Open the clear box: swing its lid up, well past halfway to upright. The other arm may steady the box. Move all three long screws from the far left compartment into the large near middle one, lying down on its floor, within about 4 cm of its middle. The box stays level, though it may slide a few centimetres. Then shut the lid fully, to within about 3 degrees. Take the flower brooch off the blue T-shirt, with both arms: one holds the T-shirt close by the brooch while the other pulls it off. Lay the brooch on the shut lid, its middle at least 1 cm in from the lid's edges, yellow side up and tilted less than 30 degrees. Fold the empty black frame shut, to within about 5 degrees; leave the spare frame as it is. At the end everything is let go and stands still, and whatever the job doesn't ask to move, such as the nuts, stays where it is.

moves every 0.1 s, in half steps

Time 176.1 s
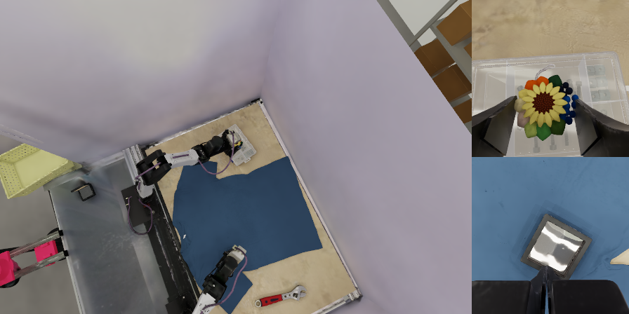C577 R493818201528589536579500439000 L506814347578545544549500413065

R496508503
R499506502
R501506503
R499510502
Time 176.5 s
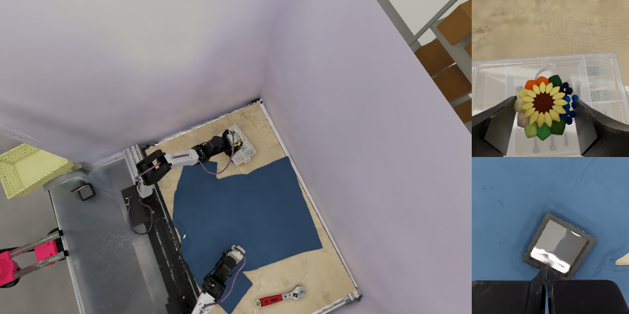C577 R492820201529588537579500439000 L506814347578545544549499413065

R497512501
R499508502
R500506500
R499506497
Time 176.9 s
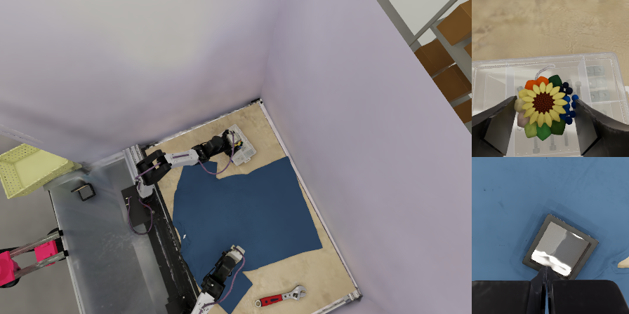C577 R492821201530587538579500439000 L506814347578544544549499413065

R497506496
R498506495
R496506494
R496506494
R496506494
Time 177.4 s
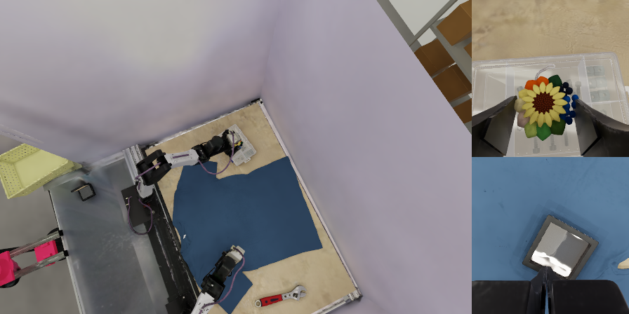C577 R492821201530587539579500439000 L506814347578544544549499413065

R496506494
R496506494
R496504494
R495494493 L500500500500498500525
R494484490 L500500500500498500525
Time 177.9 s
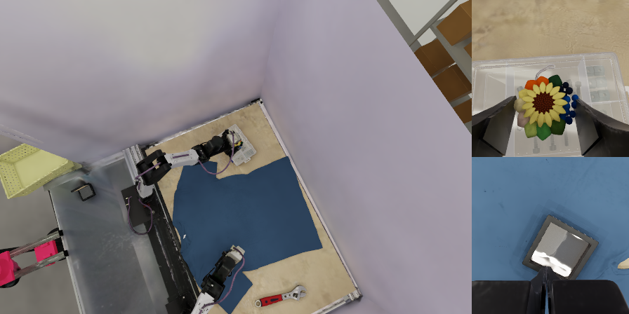C577 R492821201530587539579500439000 L506814347578544544549499413076

R491462487497500501514 L500500500500498500522
R488440483499500502505
R485420477503498499514 L492490494
R483402476510498494507 L485480490
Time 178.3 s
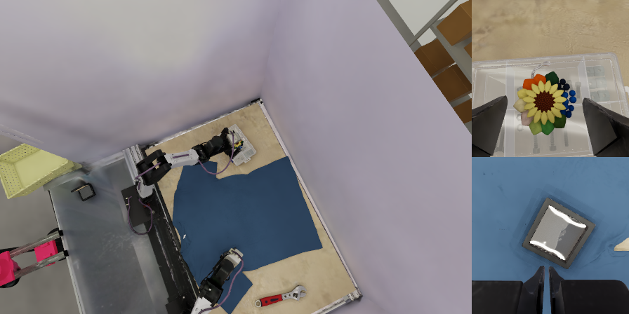C577 R489816197529589536579499439010 L506814347578544544549499413088

R475402465514496489540 L469460482
R467412455517494488534 L454440475499500502500
R470438461513494491524 L453442473
R467464455507492495530 L442440465494500508500
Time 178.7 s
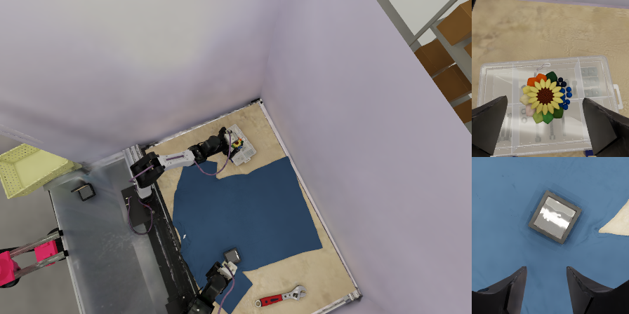C577 R485803191535582545579500438052 L504805346579541545549500413088

R467478455504492497527 L429456458489500517500
R468480460504490497518 L422482455486500524500
R475476470504490496516 L420490454485498526500
R481478480504490497515 L426500457485498526500
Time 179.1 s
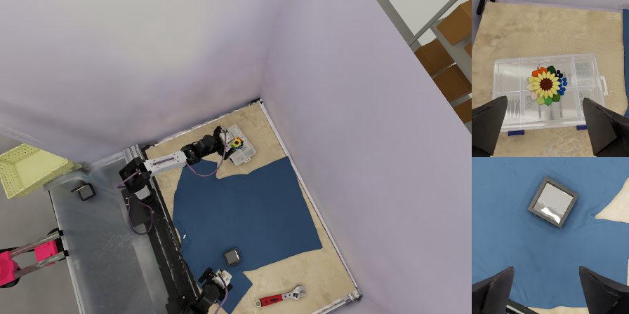C577 R481801185537580547579500439083 L498796342578545544549500413088

R483486485503490499511 L427510457484498528500
R486488488503492499500 L435514461483500525500
R488488492503492499500 L443512467487500522500
R493488496503494499500 L450506471488500519500
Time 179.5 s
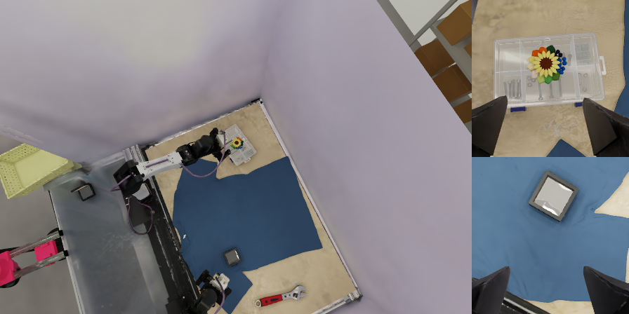C577 R479800182536580548580500440088 L491796339574554541549499413088

R496490500503492499500 L456500476490498515500
R496492503502494501500 L460492478492498512500
R498490504503494499500 L463484480494498508500
R500488504503494499500 L467480481496500509500
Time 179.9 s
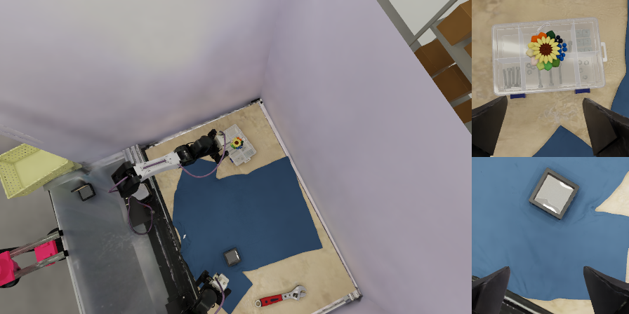C577 R479800182536580548580500440088 L488797336571559539549499413088

R499488506503494499500 L470480483496500507500
R502488505503494499500 L475484488497498505500
R502488505 L478486489
R504488506 L480486490
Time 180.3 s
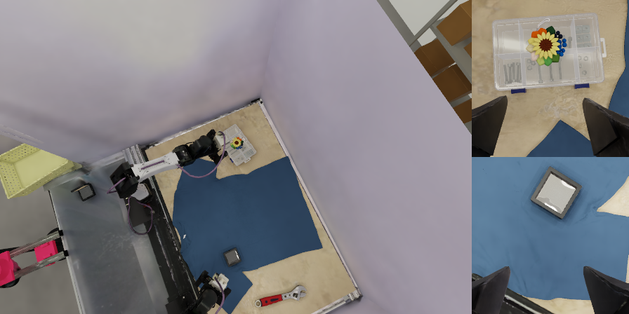C577 R478800182534580549582500442088 L487796336570561539549499413088

R504488506 L482486491
R504488506 L482486491
R504488504 L484484492
R503492504 L486486493
